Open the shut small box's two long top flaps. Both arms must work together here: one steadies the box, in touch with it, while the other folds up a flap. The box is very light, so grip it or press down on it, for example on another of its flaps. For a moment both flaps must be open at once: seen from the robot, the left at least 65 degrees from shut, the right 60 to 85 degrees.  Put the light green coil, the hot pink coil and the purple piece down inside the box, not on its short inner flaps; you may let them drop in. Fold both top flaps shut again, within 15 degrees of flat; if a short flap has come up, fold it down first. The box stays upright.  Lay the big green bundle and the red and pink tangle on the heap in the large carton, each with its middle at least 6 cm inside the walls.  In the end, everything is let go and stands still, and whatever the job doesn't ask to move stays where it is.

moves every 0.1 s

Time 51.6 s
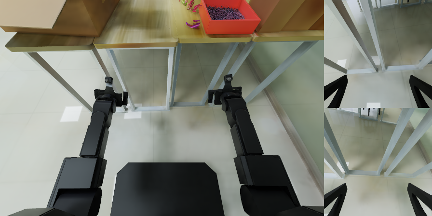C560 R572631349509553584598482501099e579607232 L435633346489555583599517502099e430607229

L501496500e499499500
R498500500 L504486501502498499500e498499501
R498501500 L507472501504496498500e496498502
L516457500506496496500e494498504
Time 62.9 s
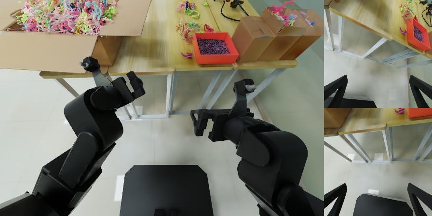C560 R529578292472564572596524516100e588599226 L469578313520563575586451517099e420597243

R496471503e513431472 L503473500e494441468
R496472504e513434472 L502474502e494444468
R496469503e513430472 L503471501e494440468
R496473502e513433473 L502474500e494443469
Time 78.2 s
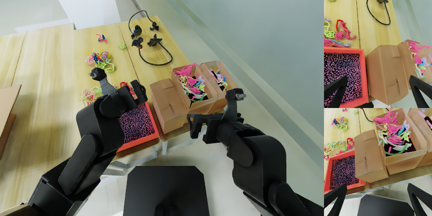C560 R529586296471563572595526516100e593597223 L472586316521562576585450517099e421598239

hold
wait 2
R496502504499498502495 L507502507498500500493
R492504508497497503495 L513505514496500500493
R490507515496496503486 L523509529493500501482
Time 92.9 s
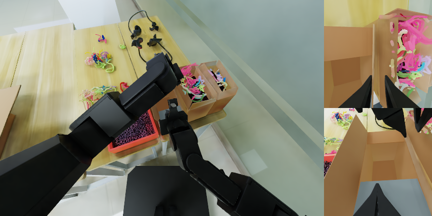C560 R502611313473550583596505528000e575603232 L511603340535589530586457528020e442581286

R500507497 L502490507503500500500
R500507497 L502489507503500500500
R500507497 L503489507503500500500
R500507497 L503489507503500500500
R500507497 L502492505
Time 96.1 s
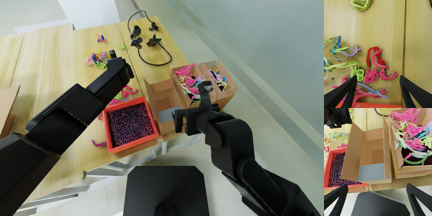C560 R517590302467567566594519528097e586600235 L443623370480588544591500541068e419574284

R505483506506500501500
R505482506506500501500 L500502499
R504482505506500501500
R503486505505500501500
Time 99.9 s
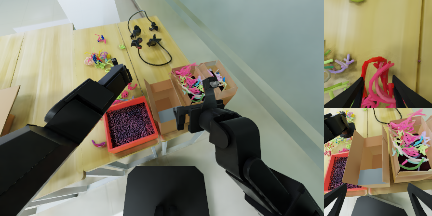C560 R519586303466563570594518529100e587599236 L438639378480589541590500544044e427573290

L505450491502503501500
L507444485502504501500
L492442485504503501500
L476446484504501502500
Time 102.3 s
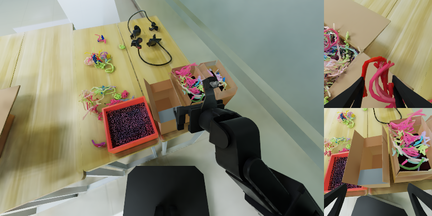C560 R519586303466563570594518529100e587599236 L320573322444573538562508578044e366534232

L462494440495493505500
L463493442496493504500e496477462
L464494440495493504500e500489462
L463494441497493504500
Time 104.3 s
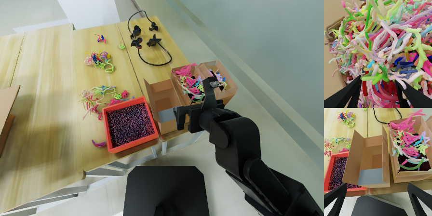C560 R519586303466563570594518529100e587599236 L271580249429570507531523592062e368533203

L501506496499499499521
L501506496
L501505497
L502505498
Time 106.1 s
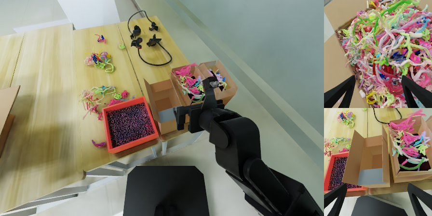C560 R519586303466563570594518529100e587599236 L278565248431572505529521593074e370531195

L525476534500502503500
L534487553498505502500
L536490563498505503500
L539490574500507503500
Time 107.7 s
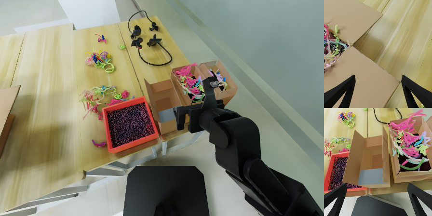C560 R519586303466563570594518529100e587599236 L333578333448576539565506575074e368538240

L539520545502512496500
L545523535500513497500
L551525528499514496500
L557525515497516497500
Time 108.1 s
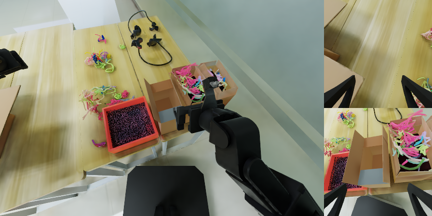C560 R519586303466563570594518529100e587599236 L351588347461580547578501563074e372546248

L562522507496518497500
L566522495495519497507
L566529483493519497507
L568530478493519498506
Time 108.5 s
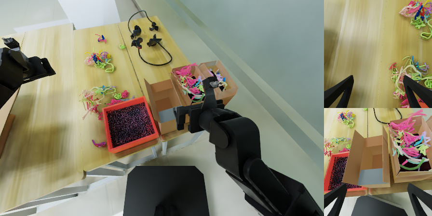C560 R519586303466563570594518529100e587599236 L374596346476584549590501543080e374551248

L569527477493519497500
L564524479493518497500
L557522480494516498500
L542517483496512499500
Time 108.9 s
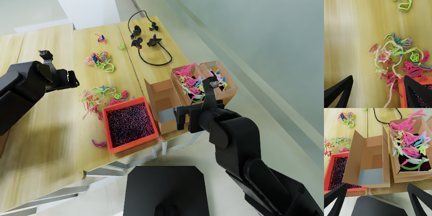C560 R519586303466563570594518529100e587599236 L396604340489588545597500523082e375554247

L533514485497509499500
L517508490498505500500
L508504494
L503503495
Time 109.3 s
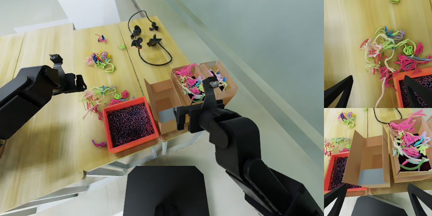C560 R519586303466563570594518529100e587599236 L402606338492589544598499518082e376556247

L502503495
L502503495
L502503495
L502502496
L501501498
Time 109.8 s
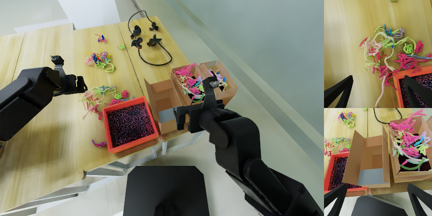C560 R519586303466563570594518529100e587599236 L403607337493590544599500517082e376556247

hold
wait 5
L498509504500498500500
L496519509500496500500
L495534513499494499500
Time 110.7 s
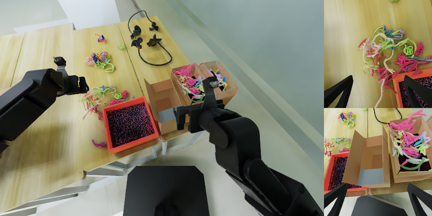C560 R519586303466563570594518529100e587599236 L403610339492589545598500518082e378559247

L490542516498492499500
L489540516498492500500
L489535516499492501500
L491524515500495500500
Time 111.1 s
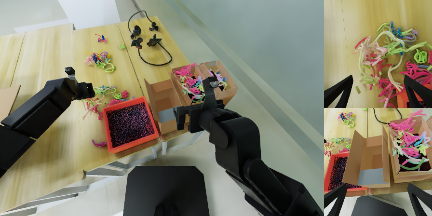C560 R519586303466563570594518529100e587599236 L401626343489590543597500526082e384566251

L493519512500497500500
L493517509
L495517509
L496517509
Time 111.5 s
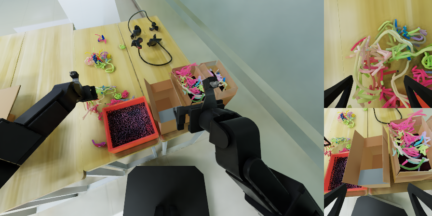C560 R519586303466563570594518529100e587599236 L400634345488590543596500527082e387570253

L495515509
L495508508500498500495
L497501507500498500495
L498496507500499500490
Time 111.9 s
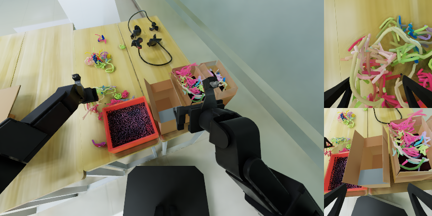C560 R519586303466563570594518529100e587599236 L399638345488590542596500528075e389571254

L499496507501500500490
L498496507501499500490
L498497505500499500490
L499498505500500500490
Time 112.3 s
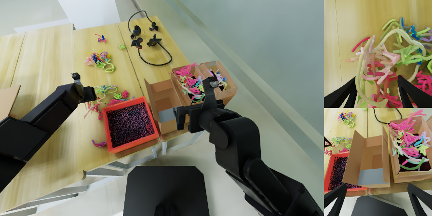C560 R519586303466563570594518529100e587599236 L399637347488590542596500528059e389571255

L500499503501500500490
L500500500500499500490
L500500499500500500490
L501500500500500500490
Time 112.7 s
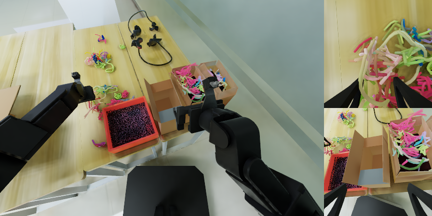C560 R519586303466563570594518529100e587599236 L399637347488590543596500528047e389570255

L500500499500500500490
L500500500500500500495
L500500499500500500495
L500488500500500500495
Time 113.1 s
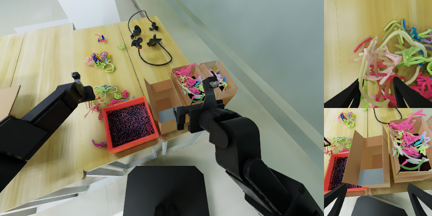C560 R519586303466563570594518529100e587599236 L399637347488590542596500529047e389570255

L500476500500500500505
L501462501
L497452502503501501500
L497439501504501501500
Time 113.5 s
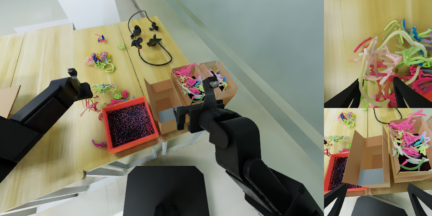C560 R519586303466563570594518529100e587599236 L400627344488592538596500529047e385567254

L499430500504501501500
L495421502506500502500
L489419503507499502500
L472427507509496503500
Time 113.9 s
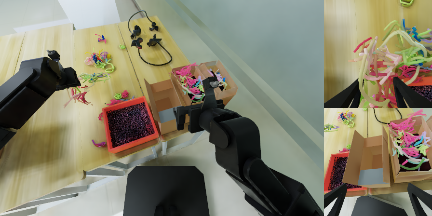C560 R519586303466563570594518529100e587599236 L397602343486591540595501531047e379557252

L457435510509492505500
L445446511508488505500
L440451513509488505500
L435457511508486505500e488473498
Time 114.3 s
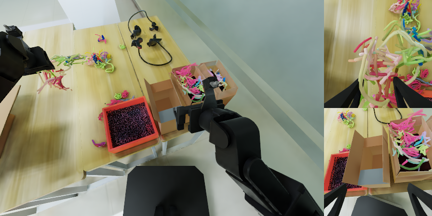C560 R519586303466563570594518529100e587599236 L379583347476585547590502543047e374549251

L432458509507485506500e489472500
L432458504506486506500
L434463499505486506500
L433467488505486506500
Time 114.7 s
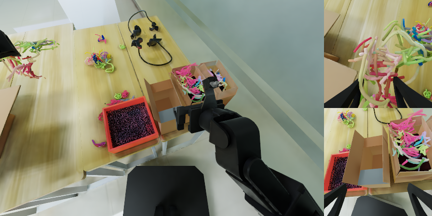C560 R519586303466563570594518529100e587599236 L356570348462579547581505558047e371540250

L431463483506486506500
L432466471504486506500
L436472465503486505500
L442478457502488505500
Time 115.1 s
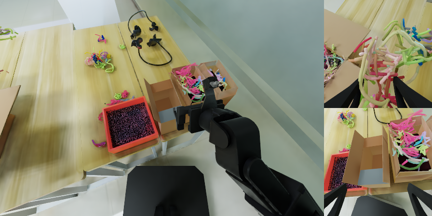C560 R519586303466563570594518529100e587599236 L333558339448573545571506571047e367532242

L445487449500489505500
L449491444498490505500
L451488442499490505500
L455487444499491506500
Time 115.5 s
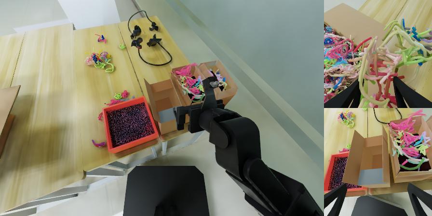C560 R519586303466563570594518529100e587599236 L314557318440571538560508580047e364521228

L471487465498495506500
L475486470498496506500
L482488479501497503500e501510483
L473495464499495503500e502527476
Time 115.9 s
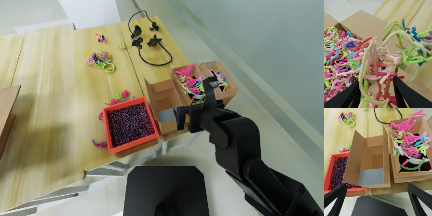C560 R519586303466563570594518529100e587599236 L305551307433566533556516581047e364516220

L464497453501492502500
L455498442501489502500
L455495442501490503500
L456492443501490503500
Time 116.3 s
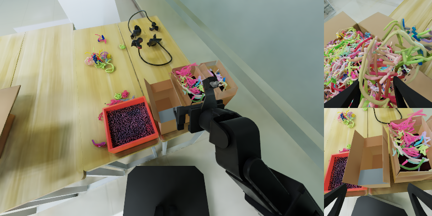C560 R519586303466563570594518529100e587599236 L290550287427563526546518587047e365527210

L456493442500490503500
L456494442500490503500
L456495441500489503500
L462500448499490503500
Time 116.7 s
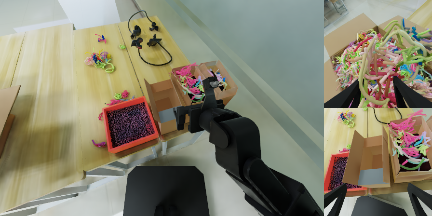C560 R519586303466563570594518529100e587599236 L274547267421559518535520591047e367529205

L469505455499492501500
L480514470499495500500e501505499
L487520479499496499500e501507501
L495527491501498497500
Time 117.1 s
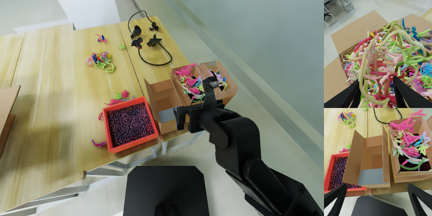C560 R519585303466563570594518529100e587599236 L267553257420559512530522593047e367530205

L498528496500499497500
L500526499500500497500
L500523499
L500513499500499498540
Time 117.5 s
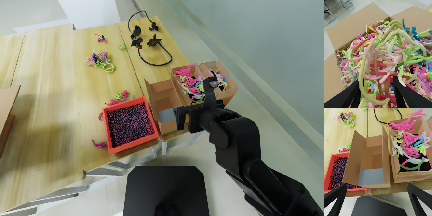C560 R519585303466563570594518529100e587599236 L266562256421561512531522593053e367533205

L500506500501499498540
L500499501501500499537
L500498502501500500517
L499498501501500500507
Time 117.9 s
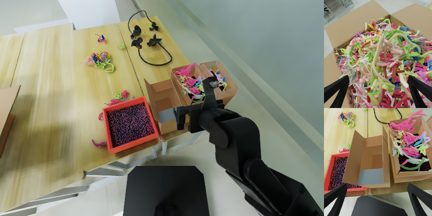C560 R519585303466563570594518529100e587599236 L266563256422562511530521593094e367533206

L500498501
L499498501
L499497501
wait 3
L505488500
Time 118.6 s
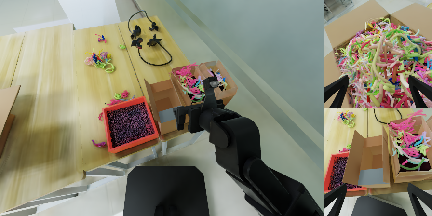C560 R519585303466563570594518529100e587599236 L267563255423563511530520593095e367533205

L510477499
L513462501499501503500
L516460502499502503500
L520462503500502502500
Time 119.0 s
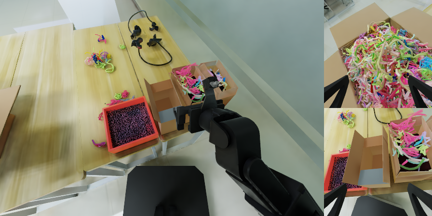C560 R519586303466563570594518529100e587599236 L271551255423563511529520593095e368532202

L522463503
L535474515499502503500
L546484526499502503500
L558496539498506502500
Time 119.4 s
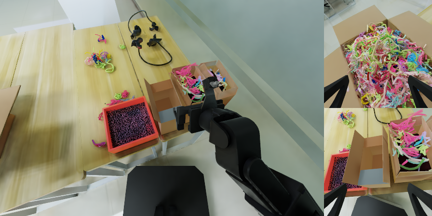C560 R519585303466563570594518529100e587599236 L285542260423563510527518595095e369534199

L563503543497507502500
L564513543498509501500
L563521542499512499500
L561530539501514496500
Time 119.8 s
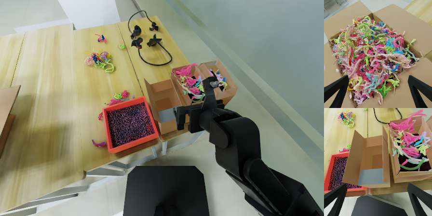C560 R519585303466563570594518529100e587599236 L307549274426565517536518591095e370537199

L559533537502515494500
L559537535502515494500
L558537535502515494500e501508505
L559538535501515493500e500508508
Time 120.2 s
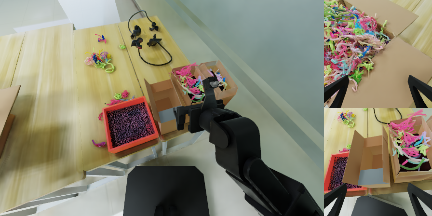C560 R519585303466563570594518529100e587599236 L328564288437571531553511584095e371542201

L558535533500515495500
L560535531502514494500
L562539526501514493500
L565540519499513492495
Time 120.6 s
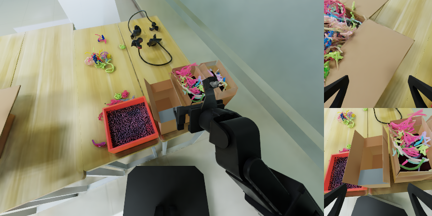C560 R519585303466563570594518529100e587599236 L349578298449576541567505574094e372549205

L566539513499511492495
L567537506498510494490
L567537499497509494493
L568536492496508493489
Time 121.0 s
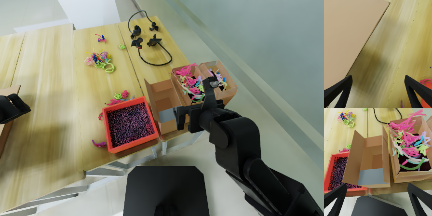C560 R519585303466563570594518529100e587599236 L371594300460581542574502567082e376557209

L567534486496506494492
L569534482495506493487
L569533480495506493491
L566531479495505494487
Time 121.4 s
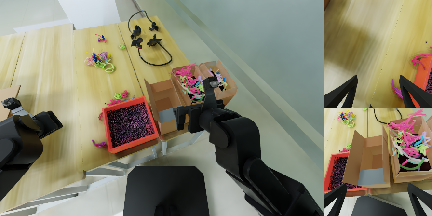C560 R519585303466563570594518529100e587599236 L394608292467587537577503564065e381567210

L567533478494505493491
L563530479495505493488
L559528480495505493493
L544520485497503495493
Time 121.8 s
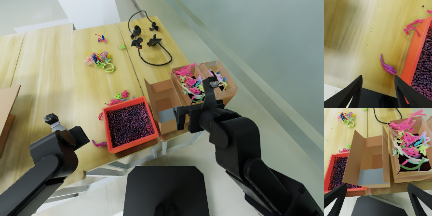C560 R519585303466563570594518529100e587599236 L416621284475592531580502560050e389576212

L532513491498502496500
L516505496
L508501500e506505497
L502499500
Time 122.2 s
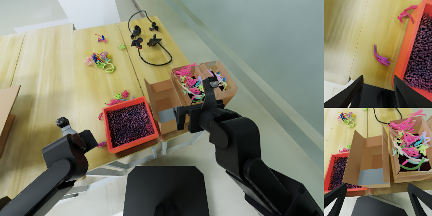C560 R519585303466563570594518529100e587599236 L422623282478593530581500559048e392580213

hold
hold
hold
hold
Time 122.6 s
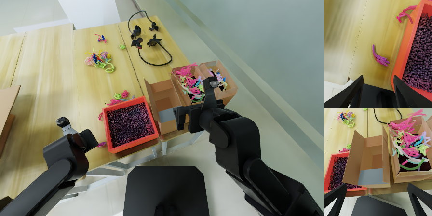C560 R519585303466563570594518529100e587599236 L422623283478593531581500559048e393580212

hold
hold
hold
L499505499500496497500
L498509501500491495500
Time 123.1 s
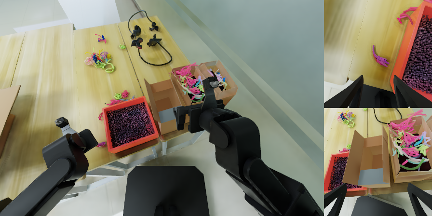C560 R519585303466563570594518529100e587599236 L422624283479593531579498562048e394582211

L496516503500484491500
L494520506500480488500
L491522506500477488500
L490524506500476487500e542525490
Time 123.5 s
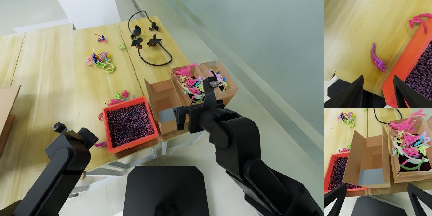C560 R519585303466563570594518529100e587599236 L420631284486595527558486580048e405589207

L492523507500479488500e542523494
L494522507500481489500
L495518510500487493500
L494516512501491495500
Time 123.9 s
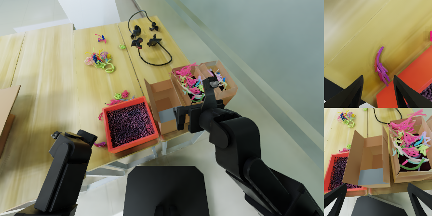C560 R519585303466563570594518529100e587599236 L418640285493597524536481591048e419596204

L498518510501496497500e522510504
L499520507e521509503
L501520507
L500517509
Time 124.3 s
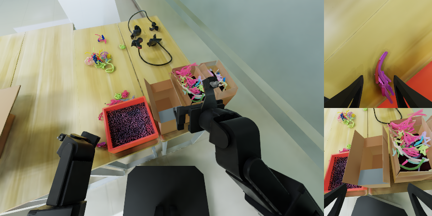C560 R519585303466563570594518529100e587599236 L417648286493597523534480592048e425598204

L499509509501499499495
L501502508501499499495
L502498508502500499490
L501497508502500499490
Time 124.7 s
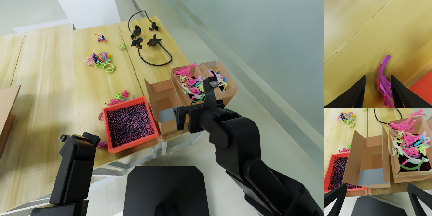C560 R519585303466563570594518529100e587599236 L417650286493597523533481592037e427599205

L501497508501500499490
L501497508501500499490
L501497507501501500490
L501499503501501500490
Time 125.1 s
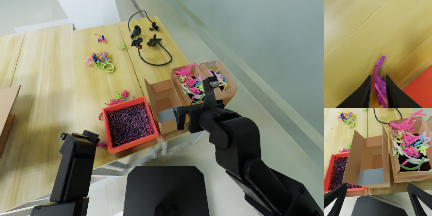C560 R519585303466563570594518529100e587599236 L417650288493597524533479592021e427599206

L500500501500500500490
L500500500500500500490
L500499500500500500492
L500499500500500500494
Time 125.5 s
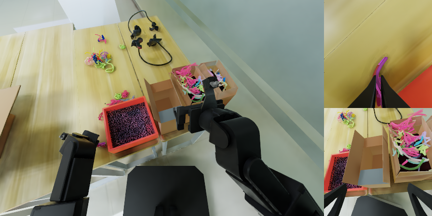C560 R519585303466563570594518529100e587599236 L417650288494597524533479592006e427599206

L500499501500500500495
L500499501500500500495
L500499501500500500495
L500487500500500500495
